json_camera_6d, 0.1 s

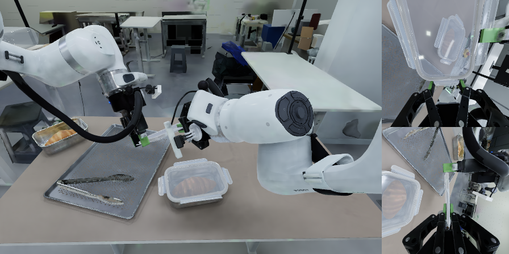R -24 1 573, -54 7 84, -34 -93 -14, 9. L -149 52 584, 36 93 12, 53 -10 -84, 68. Camera 559, 3 -81 -59
{"right": {"position": [-0.024, 0.001, 0.573], "rotation": [-0.774, 0.358, -0.523, -0.338, -0.931, -0.137], "gripper": 0.009}, "left": {"position": [-0.149, 0.052, 0.584], "rotation": [0.770, -0.365, 0.523, 0.527, -0.099, -0.844], "gripper": 0.068}}

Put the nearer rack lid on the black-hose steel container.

{"right": {"position": [-0.026, 0.001, 0.571], "rotation": [-0.773, 0.359, -0.524, -0.338, -0.931, -0.139], "gripper": 0.000}, "left": {"position": [-0.149, 0.053, 0.584], "rotation": [0.770, -0.365, 0.523, 0.527, -0.099, -0.844], "gripper": 0.027}}
